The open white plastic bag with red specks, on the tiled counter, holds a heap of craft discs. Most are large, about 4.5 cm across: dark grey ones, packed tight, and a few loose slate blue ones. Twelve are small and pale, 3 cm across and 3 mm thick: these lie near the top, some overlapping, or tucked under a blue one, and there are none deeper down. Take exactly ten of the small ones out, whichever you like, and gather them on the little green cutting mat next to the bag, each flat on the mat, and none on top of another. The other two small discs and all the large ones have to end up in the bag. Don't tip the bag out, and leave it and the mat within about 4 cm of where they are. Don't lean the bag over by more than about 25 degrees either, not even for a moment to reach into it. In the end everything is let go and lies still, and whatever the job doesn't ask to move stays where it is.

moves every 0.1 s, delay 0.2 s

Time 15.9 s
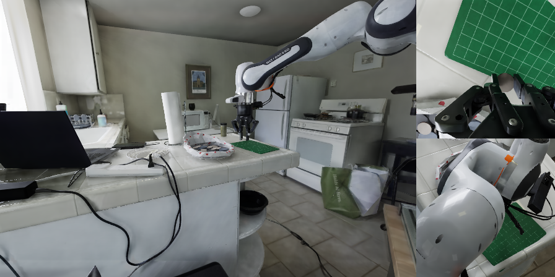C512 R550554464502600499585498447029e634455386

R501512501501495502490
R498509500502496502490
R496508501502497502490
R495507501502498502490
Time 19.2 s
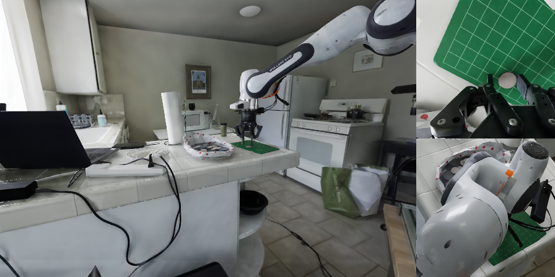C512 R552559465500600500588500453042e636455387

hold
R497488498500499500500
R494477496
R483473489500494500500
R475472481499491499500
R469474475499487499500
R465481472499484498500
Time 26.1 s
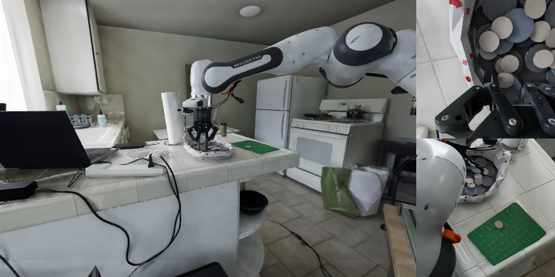C512 R496552432499600501598501521029e608476385

R505489495
R505490496
R505490496
R504490497
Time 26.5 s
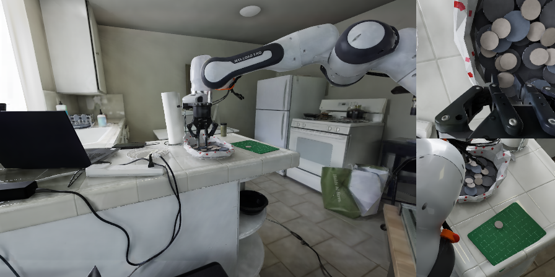C512 R496551432499600501598501521029e608475385

R503492497
R501495498
hold
hold
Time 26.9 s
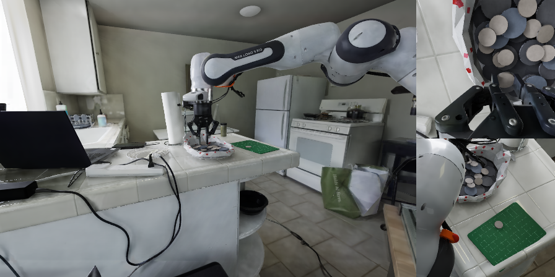C512 R497548431500600500598500522029e608474384

R501502501
R500502501
R500502501
R500502501
R500502501
R500502501
R500502501
R500502501
R500502501
R500502501
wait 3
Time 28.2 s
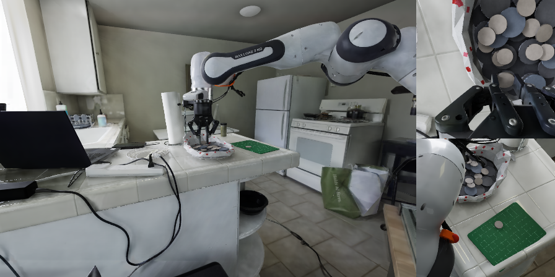C512 R498548431500600500598500522029e608474384

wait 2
R507497507
R515495514
R525495524500501500490
R534495529500502500490
R537494529
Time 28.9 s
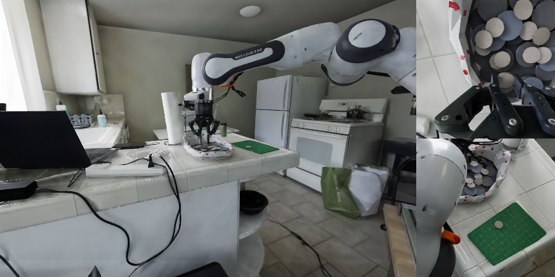C512 R500548435501600499598500522029e610474386

R539494529501503501490
R539494527501503501490
R540495526502503500490
R530495516
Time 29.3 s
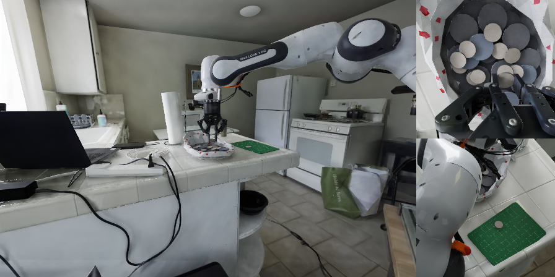C512 R510548446500600499598500519029e615471389

R530496517501502500490
R531496519501502500490
R535497525501503500490
R529497520502502500490
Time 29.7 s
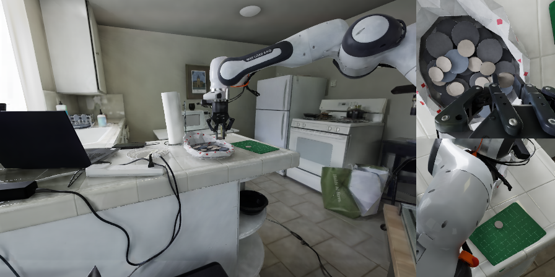C512 R519548454501600498599500516029e620468391

R530498521502503500490
R532498522502503500490
R536499525502503500490
R539501529502503500490
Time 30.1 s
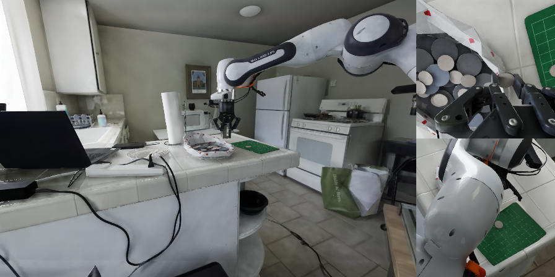C512 R526548461501600498599500514029e624467393

R541503531502503500490
R535503525502503500490
R529509520
R523512515
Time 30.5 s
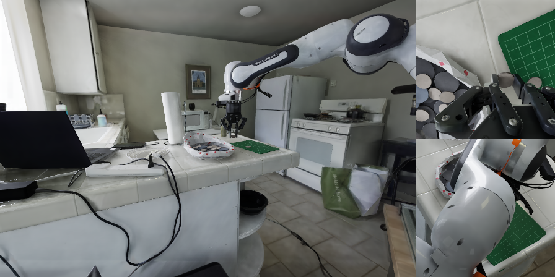C512 R537550471501600499599499511029e628466395

R518513511501501500490
R513514506
R509514504
R505514502
